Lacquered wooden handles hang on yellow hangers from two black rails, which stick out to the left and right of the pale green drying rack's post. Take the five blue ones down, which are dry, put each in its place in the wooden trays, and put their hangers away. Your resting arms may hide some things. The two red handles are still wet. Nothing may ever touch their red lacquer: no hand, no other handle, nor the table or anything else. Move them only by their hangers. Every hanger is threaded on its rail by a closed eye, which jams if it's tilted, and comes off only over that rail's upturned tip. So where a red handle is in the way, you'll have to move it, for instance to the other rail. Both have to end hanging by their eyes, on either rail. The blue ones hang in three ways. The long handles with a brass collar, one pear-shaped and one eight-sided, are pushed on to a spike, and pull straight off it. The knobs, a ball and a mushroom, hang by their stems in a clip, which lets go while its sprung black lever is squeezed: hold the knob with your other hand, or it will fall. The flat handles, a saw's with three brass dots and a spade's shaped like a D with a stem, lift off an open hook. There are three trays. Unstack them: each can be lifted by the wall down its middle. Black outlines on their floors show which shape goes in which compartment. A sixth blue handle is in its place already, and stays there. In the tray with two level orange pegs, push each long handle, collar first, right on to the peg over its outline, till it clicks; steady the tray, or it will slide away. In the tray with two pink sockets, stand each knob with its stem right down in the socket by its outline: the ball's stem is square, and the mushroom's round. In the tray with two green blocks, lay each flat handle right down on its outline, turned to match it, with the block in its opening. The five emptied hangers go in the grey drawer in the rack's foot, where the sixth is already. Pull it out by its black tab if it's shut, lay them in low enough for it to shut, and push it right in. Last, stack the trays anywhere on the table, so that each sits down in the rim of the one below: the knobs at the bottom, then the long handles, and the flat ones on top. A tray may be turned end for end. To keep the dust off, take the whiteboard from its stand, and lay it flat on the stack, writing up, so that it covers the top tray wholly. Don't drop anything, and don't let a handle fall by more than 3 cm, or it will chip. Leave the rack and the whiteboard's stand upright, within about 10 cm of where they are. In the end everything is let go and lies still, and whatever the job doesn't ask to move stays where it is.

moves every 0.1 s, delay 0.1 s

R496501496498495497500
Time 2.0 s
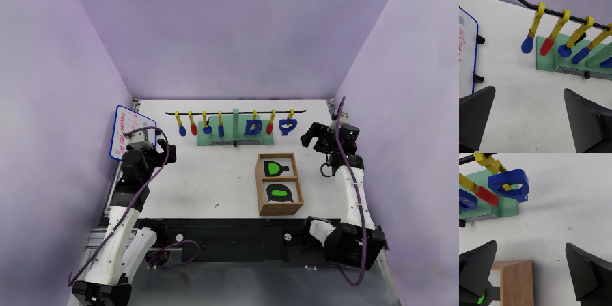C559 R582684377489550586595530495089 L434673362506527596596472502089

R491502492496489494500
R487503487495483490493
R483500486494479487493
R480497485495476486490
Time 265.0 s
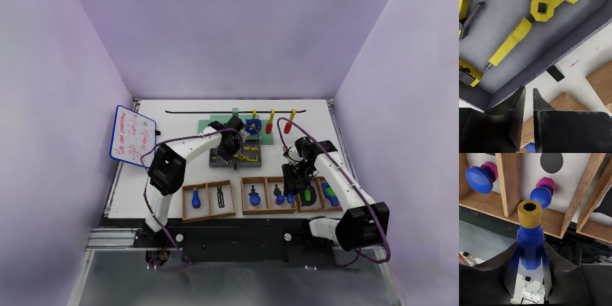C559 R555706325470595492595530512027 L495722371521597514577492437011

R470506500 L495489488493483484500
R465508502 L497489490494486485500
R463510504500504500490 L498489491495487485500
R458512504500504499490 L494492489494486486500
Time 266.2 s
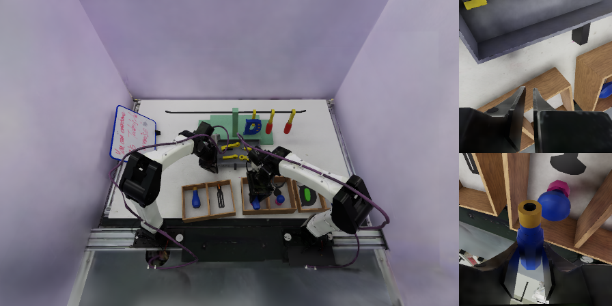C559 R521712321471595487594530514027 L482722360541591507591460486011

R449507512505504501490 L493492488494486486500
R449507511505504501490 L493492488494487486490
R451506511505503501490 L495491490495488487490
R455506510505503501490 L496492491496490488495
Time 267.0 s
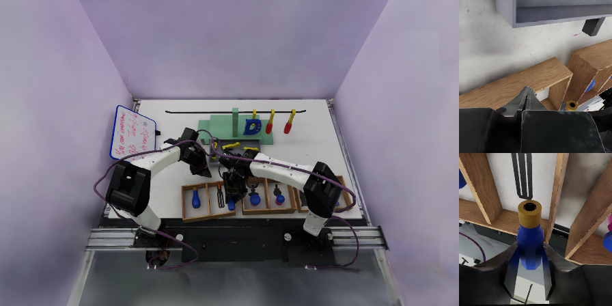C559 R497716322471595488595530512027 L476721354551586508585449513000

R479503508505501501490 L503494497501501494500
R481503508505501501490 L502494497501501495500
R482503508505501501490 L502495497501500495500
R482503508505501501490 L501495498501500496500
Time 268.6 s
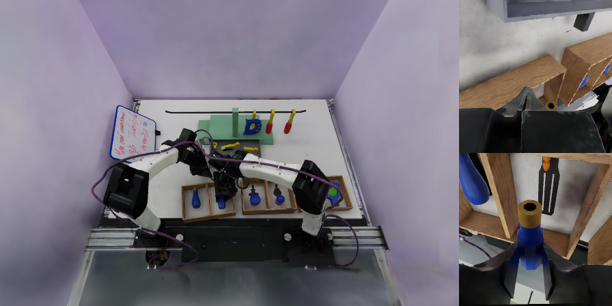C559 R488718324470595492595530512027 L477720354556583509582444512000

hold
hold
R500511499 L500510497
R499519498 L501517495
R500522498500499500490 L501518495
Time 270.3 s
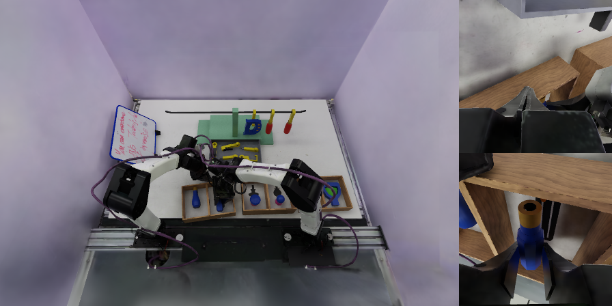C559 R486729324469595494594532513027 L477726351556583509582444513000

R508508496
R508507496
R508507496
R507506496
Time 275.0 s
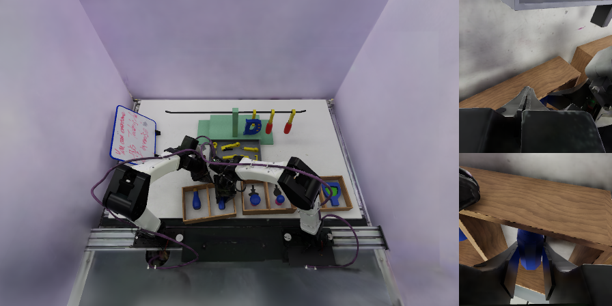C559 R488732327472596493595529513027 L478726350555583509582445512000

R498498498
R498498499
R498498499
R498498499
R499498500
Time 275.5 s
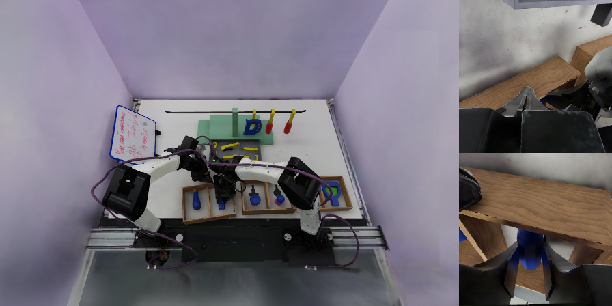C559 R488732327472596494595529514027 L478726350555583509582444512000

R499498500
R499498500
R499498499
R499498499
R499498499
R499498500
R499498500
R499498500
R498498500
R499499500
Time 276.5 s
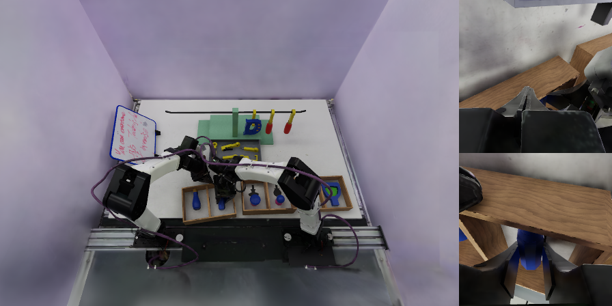C559 R487732327472596493595529514027 L478726349555583508582444512000

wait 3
R499499503 L500500499
R498499506501500501490 L500500498500500500500
R498499506
R498500508502501501490 L499501498
R499501511 L500501496
R499501512 L500501496499500500500
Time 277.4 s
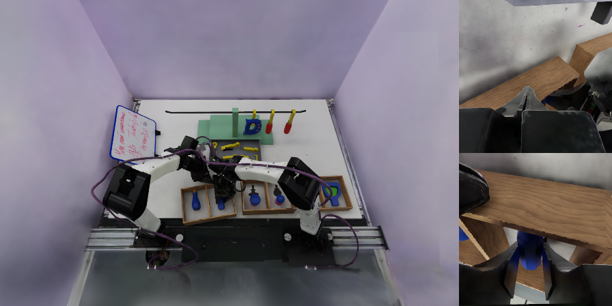C559 R487731327471595493594530515027 L478726349556583508582444512000

R499501512 L500501495
R499502511 L500502493
R500503511 L500502493
R500503511502502500490 L500502494
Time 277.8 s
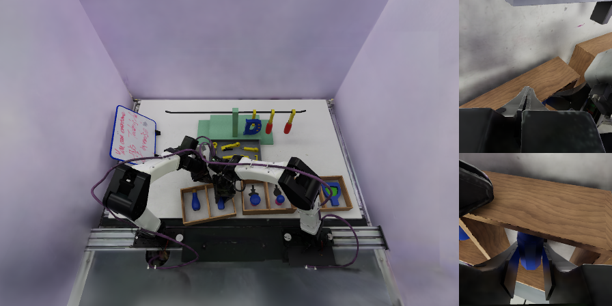C559 R487731327470595493594530516027 L478725349556583508582444512000

R500503511502502500490 L500502494
R500503510502502500490 L499502493
R499503509503502500490 L499502493
R499502508503502501490 L499501493
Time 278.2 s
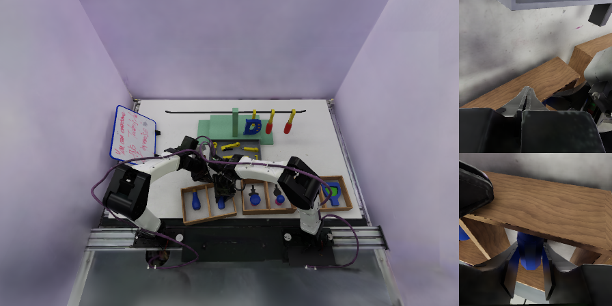C559 R487731327470595492594530515027 L478726350556582509581443511000

R499502507503502501490 L499500492
R499502507503502501490 L499501493
R499502506 L499501493497500501500
R500502506 L500501492497500501500
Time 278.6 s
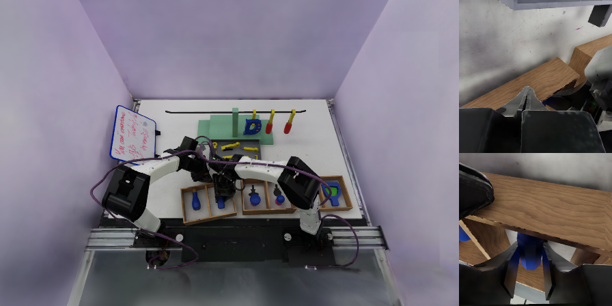C559 R487731328470595492594531515027 L478726350556582510581443512000

R500502506 L500501493497501501500
R500502506 L500501493497501501500
R500502505 L500501493497501500500
R500502505 L500501493497501500500
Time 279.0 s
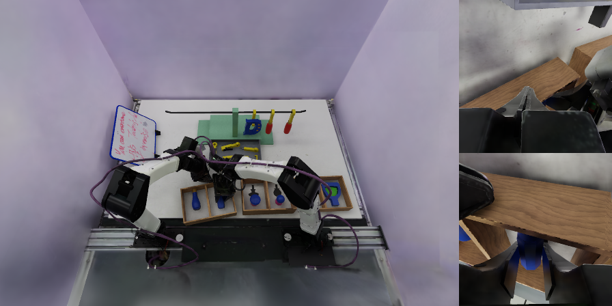C559 R487731328470595493594531515027 L478726350556582511581443512000

R500502505 L500501493496501500500
R500502505 L500501493496501500500
R500502505 L500501493497501500500
R500502505 L500501493497501500500
R500501508503500500490 L499501493496500500500
R499500510504499500490 L498500494496499500500
R498500512505498501490 L497499495496498500500
R497499514506497501490 L496499496496497500500
R497499513505498501490 L496499496496498500500
R497499511504499500490 L497499496496498500500
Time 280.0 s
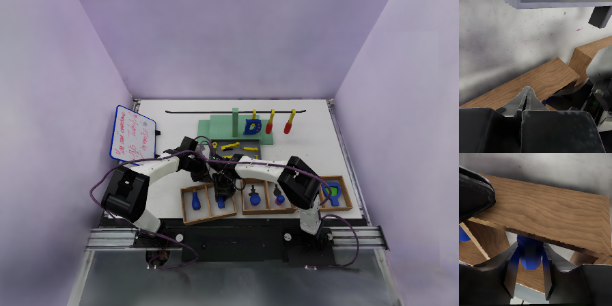C559 R487731328469595493593531517027 L478725350555582511581443513000

R498499509504500500490 L498500496496499500500
R498499509503500500490 L498499496496499500500
R498498509503500500490 L498499495496500499500
R498498508503500500490 L498499495496500499500
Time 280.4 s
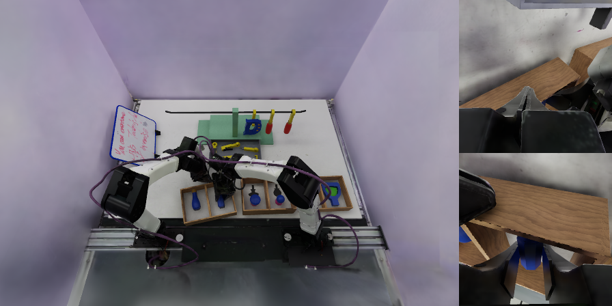C559 R486731329469595494593531518027 L477725350555583512582444514000

R498498508503500500490 L498499495496500499500
R498498508503500500490 L499499495497500499500
R498498508503500500490 L499499495497500499500
R498498508503500500490 L499499495496500499500
R498498508503501500490 L499499495496500499500
R498498508503501500490 L499499495496500499500
R499498508503501500490 L499499495496500499500
R499499503502500500490 L495499509498498499500
R500500499500500500490 L492498523499497499500
R501500499500500500514 L492485523500497499500
R502501498500500499512 L495472521
R504501495499500498511 L498464520509503497514
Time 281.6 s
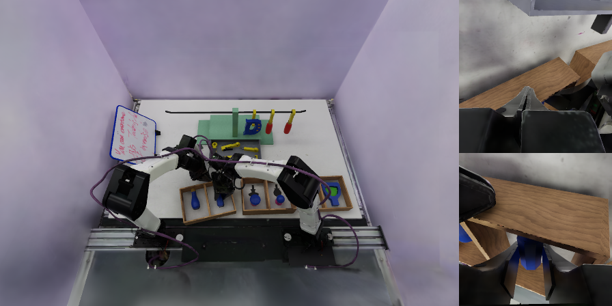C559 R485731330468594495592533519027 L476725351554583510581445518000

R507502483495498496500 L501460523518506494506
R512489472491496494500 L502461527527509491507
R514475470490495494500 L504464533532510490500
R515474471490496494500 L503473535529508492500
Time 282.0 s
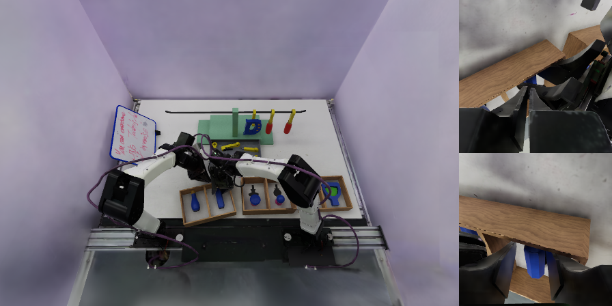C559 R483730337464593503592534518038 L476717347557582506581442513004

R522467475494497494500 L503478536529507491505
R529463481498498495500 L504480538531507491505
R531466482498498494500 L503480539531506491500
R540473490503499493500 L503476542534506490500
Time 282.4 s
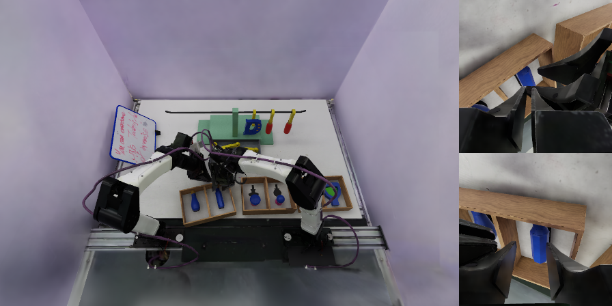C559 R485720338463593507592535518038 L477713346563577509577436499008

R547484495506500490500 L503473544535507490500
R548496492504499489500 L501476543533506491500
R552501494506500488500 L501475542534506491505
R552503497508500488500 L501474542535506491505
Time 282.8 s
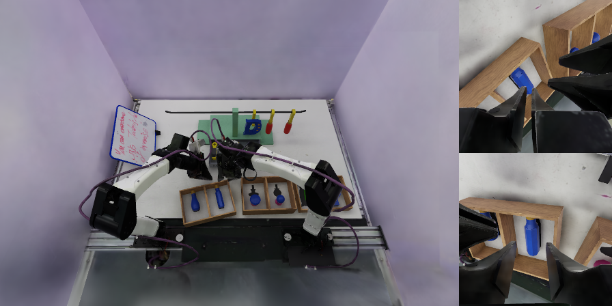C559 R492711345463590522592534518038 L478710347570570514571432484009

R546505495507500489500 L501475541534505492500
R545502499509500490500 L501472542535505491500
R544500502510500491500 L501471542536506490500
R541505499508499491500 L500472541534505491500
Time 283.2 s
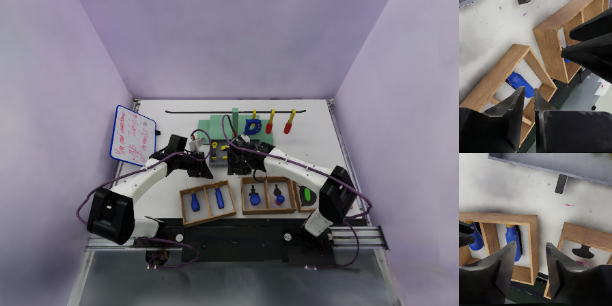C559 R503707351468587538595528517038 L479707347576562517564430469013

R543504502509500491500 L501470541535505491506
R542503503510500491500 L501469540537506490506
R537506500508499491500 L500470539535505491505
R538504503510499491500 L500469539536505491500
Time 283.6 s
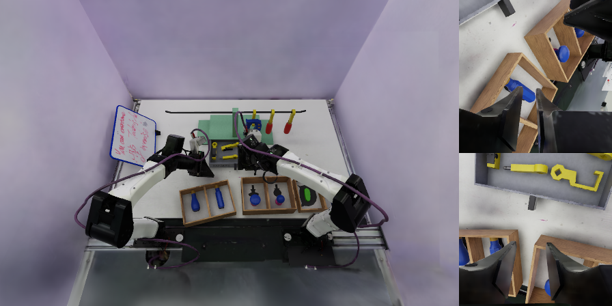C559 R512704357471580552596524516038 L480704348581555518557431456018

R538504505511499491500 L500467539537505490500
R535508502508499491500 L500469538535504491500
R536506505510500491500 L499468537536504491505
R534505507511499491500 L500466537537505490505
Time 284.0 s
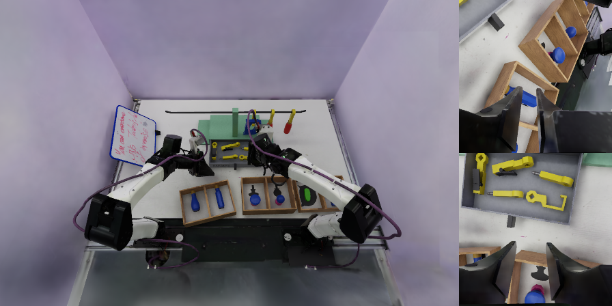C559 R523699365477569568597519513038 L481701349588545519546435440019

R530509504509498492500 L499468536535504491500
R531507506510499492500 L499466536536504490500
R530505509511499492500 L499465536537505490500
R526507506509498492500 L498468535535503491500
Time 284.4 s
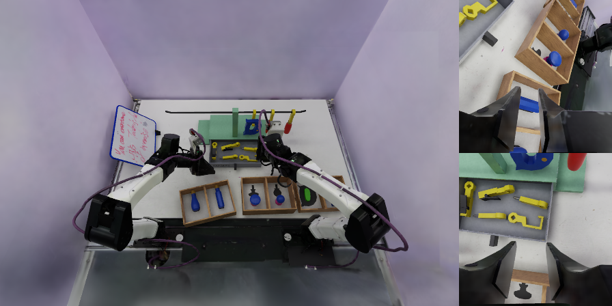C559 R533696372483557580598514511038 L482697350592535517536441428023

R527506509510498493500 L498467534536504491506
R526505510512498493500 L498468533536504491506
R522508508510497493500 L497470532535503491505
R522506510511497493500 L497470532535503491500
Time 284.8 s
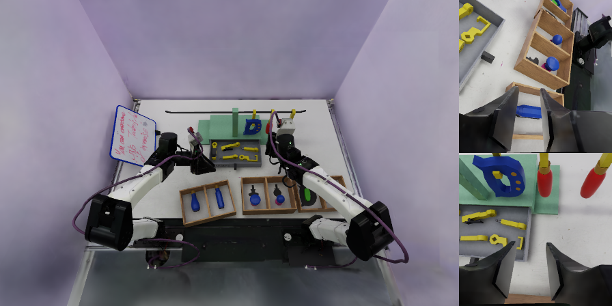C559 R544693379490543590599510506038 L483693351596525514525451417029

R521502513512497494500 L497471532535504491500
R517505510510496495500 L497472532533502492500
R516504512511496495500 L497471531534503491506
R513503514513494495500 L496470530535503490506
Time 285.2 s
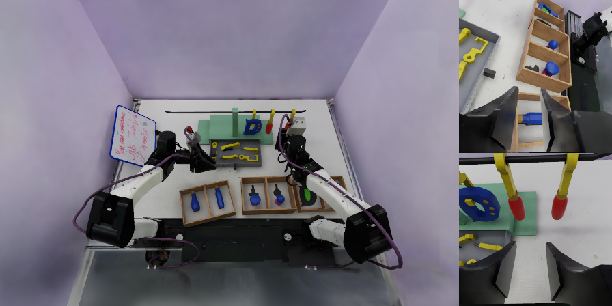C559 R555690385498530595600506500038 L484690351598517509515461409029

R509506512510494495500 L496472530534502491500
R509509514510494495500 L495473529532501491500
R505509514508493495500 L495473527530500492500
R504510513508492495500 L495474527529499492500
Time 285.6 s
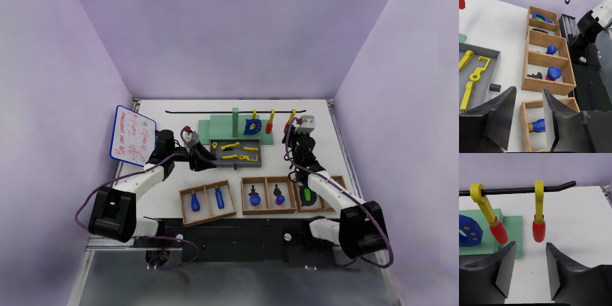C559 R565685392505511599600504495038 L485686352600507502504476403034

R500512510505492495500 L495477526525497493500
R492514509502491496500 L494480526522495495500
R485517508498490496500 L493482525518493496500
R483521508496490496500 L493483525516492496500
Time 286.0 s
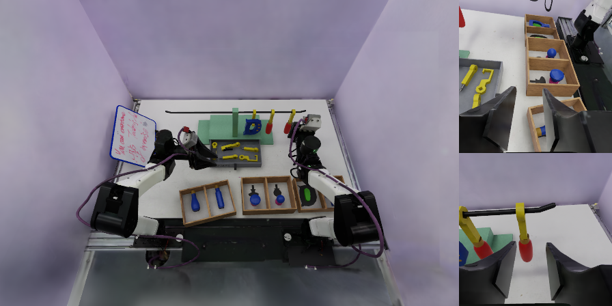C559 R571682397508499600600504492038 L485684353600503497497486401034

R483521508494490496500 L493484526516492497500
R484518508495490497500 L493485526515491497500
R484515508495491497500 L494486524514492497500
R483515508495491497500 L497486520513494497500
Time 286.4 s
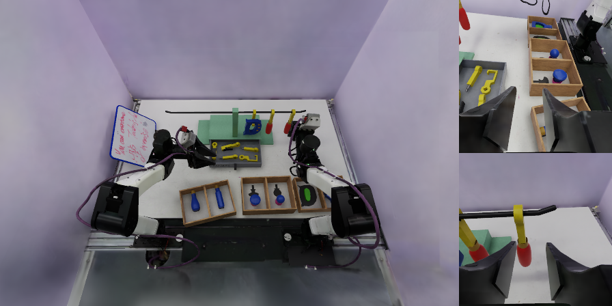C559 R571683400507497600600503493038 L484683354600502499499489401034

R482516508494491497500 L500486515512496498500
R482518505494491497500 L501487510510497498500
R482518502493491497500 L501488506508498499500
R482519500493491497500 L501493503505499499500
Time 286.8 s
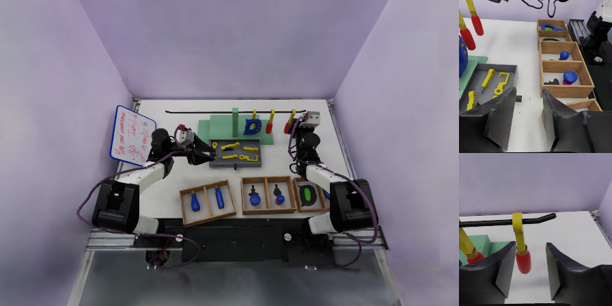C559 R572682403508495600600503493038 L483681358600501503503496400034

R482519499492491497500 L500496500
R482520499492491497500 L500497499
R482520499492491498500
R483520499492491498500
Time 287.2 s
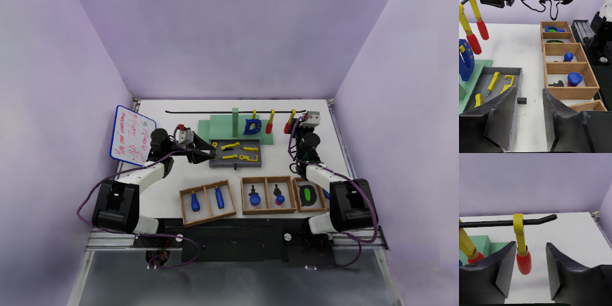C559 R571682403506495600600502494038 L483680359600500504504500400034

R486519499493493498500
R491516499494495498500
R495511498496498499500
R497506498
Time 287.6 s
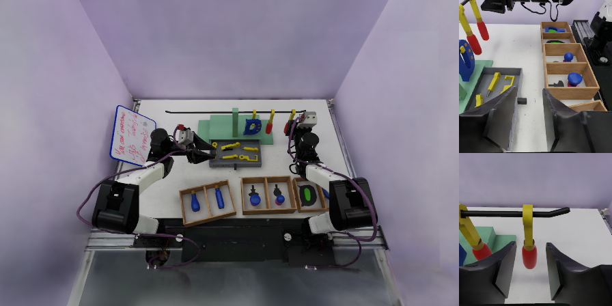C559 R568686403500500600600500500038 L483679359600500504504500400034

R499503498
hold
R502500499
R502500499
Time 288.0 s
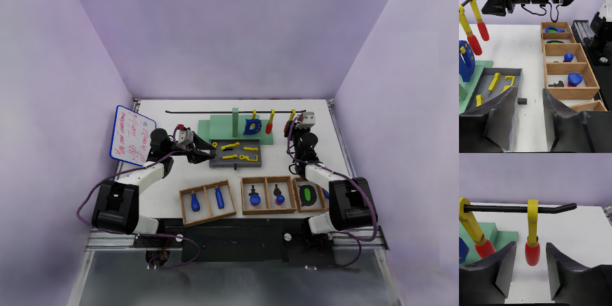C559 R567687403499502600600500501038 L483679359600500504504501400034

R502500499
R502500499
R502500499
R502500499
R502500499
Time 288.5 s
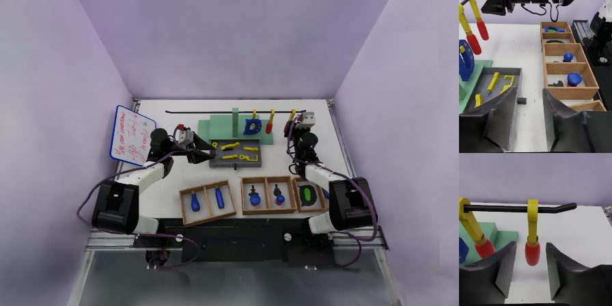C559 R567687402499502600600500501038 L483679359600500504504500400034

R502499500
R501498500
R501497500
R501497500
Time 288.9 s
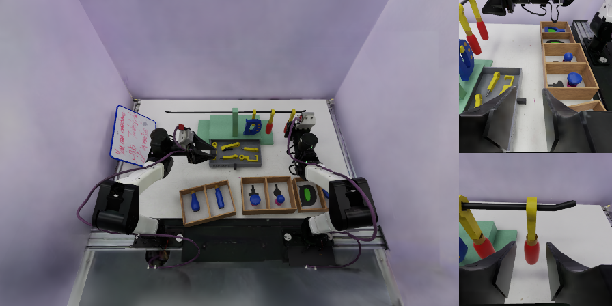C559 R567687402500502600600500500038 L483679359600500504504500400034

R500497500
R500497500
R500495508502500500494
R499493515502500500494
R499492522503500499491
R498490526503500499495
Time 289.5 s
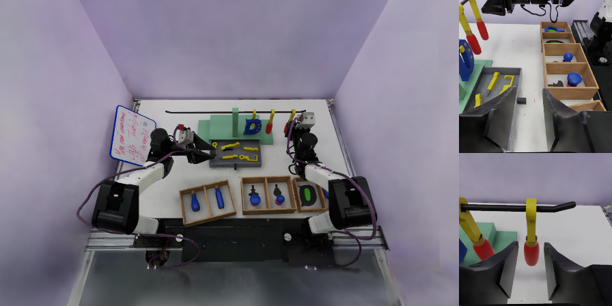C559 R567688404500502600600500500032 L483679359600500504504500400034

R499489525504500499500
R499489522503500499500
R500490515
R500491511
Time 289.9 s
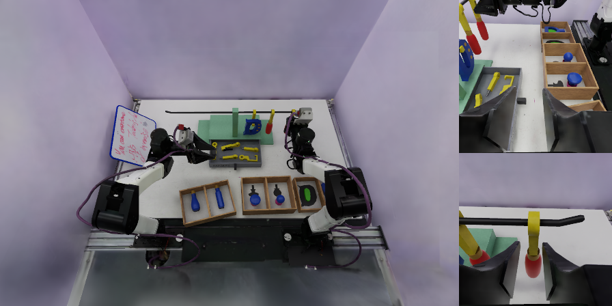C559 R567688409500501600600500500028 L483679359600500504504500400034

R501492507
R501492506
R501492506
R501492506
R501494506502500499473
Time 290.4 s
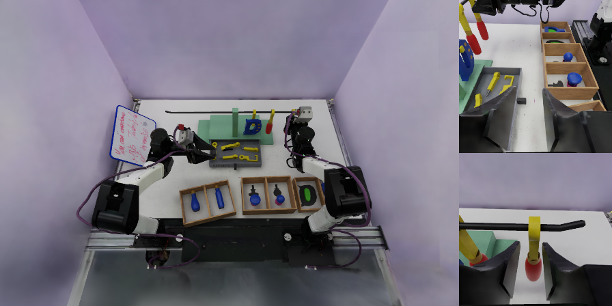C559 R566686410500500600600500500028 L483679359600500504504500400034

R501498504501500499473
R501501502500499500482
R501502500499499500490
R500502500499499500490
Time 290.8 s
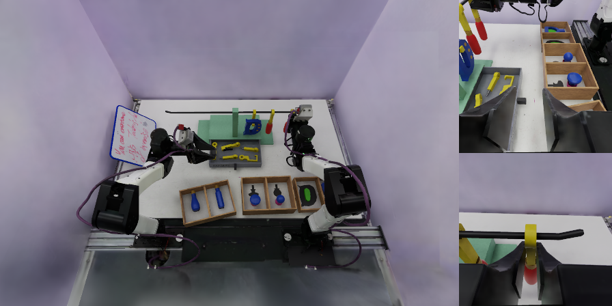C559 R567685412500498600600499500012 L483679359600500504504500400034

R500503500499500500490
R506502499498500497490
R512502499498501493490
R517501498498501490506
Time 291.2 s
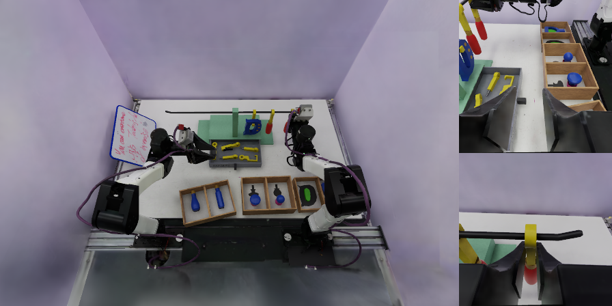C559 R567685412499498600600498501012 L483679359600500504504500400034

R522501498498502488500
R524500497498503488500
R522499497498502488500
R519497496498502491500
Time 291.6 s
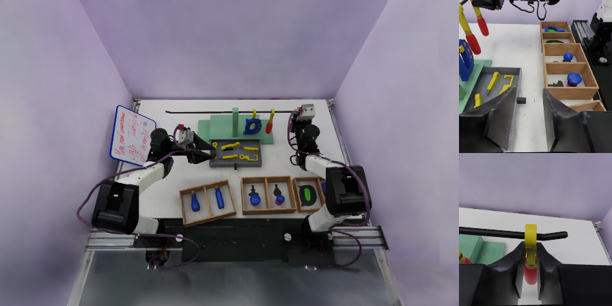C559 R572685412499498600599489501012 L483679359600500504504500400034

R517496496498501493500
R518494496498501494500
R517493496498500495500
R518492496498500495500
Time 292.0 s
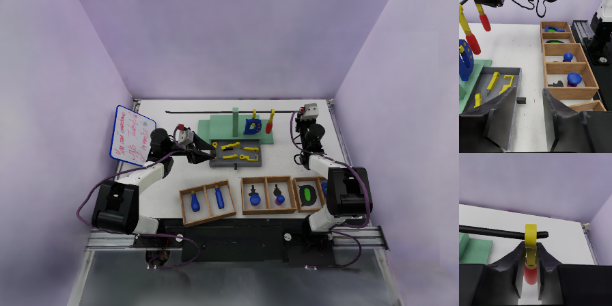C559 R577684412500499600598482500012 L483679359600500504504500400034

R517492496498500495500
R513494496499500496500
R509494496499499497490
R506492496
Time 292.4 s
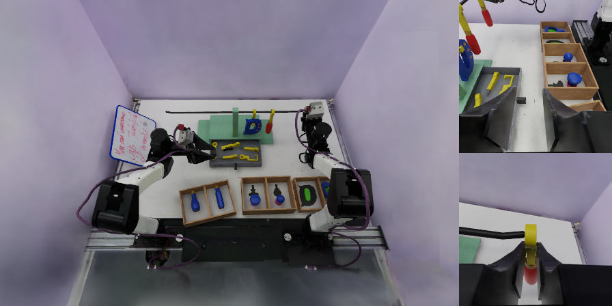C559 R584683412502500600598478498012 L483679359600500504504500400034

R505489496
R505486497
R505483497503498499490
R503482497503498499490
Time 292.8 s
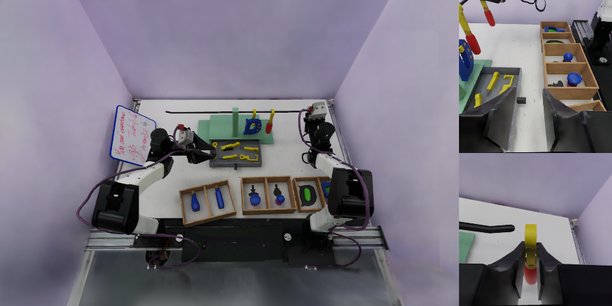C559 R587685412502503600597477499012 L483679359600500504504500400034

R500483497503498499490
R497484497503498500490
R496484496503498500490
R496484496504499500490
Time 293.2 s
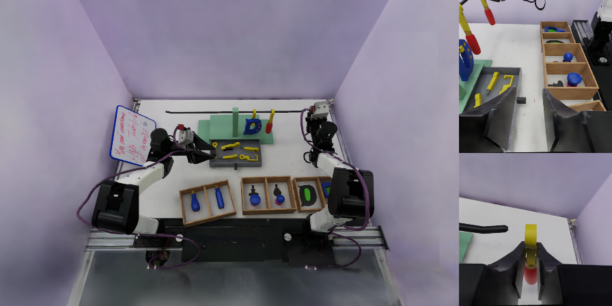C559 R588684412501503600597477499012 L483679359600500504504500400034

R497485497504499500490
R498490498
R498497500
hold
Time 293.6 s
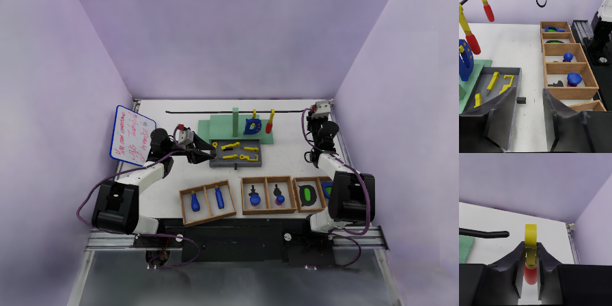C559 R588680411501500600597477499012 L483679359600500504504500400035

hold
R501500487496501504490 L503499500
R502500473491501507490 L505498500
R492500463488496509490 L505498500
R482505458487491509490 L504499500
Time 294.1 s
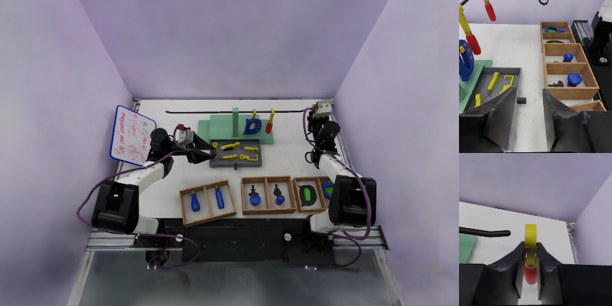C559 R587676408500501600598478500012 L483679359600500504504500400035

R478520466485489508490 L503501500
R468536473483485507490 L503501500
R461541478483481505490 L502501500
R463539482485483504490
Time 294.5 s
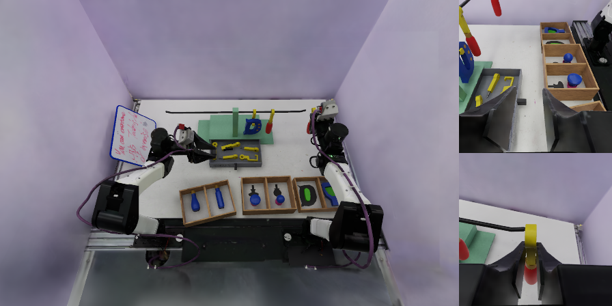C559 R582670398490503599598483510012 L484679359600500503503500400035

R458530480488480503490
R455524479490479503490
R460523481491481503490
R458522480491480502490
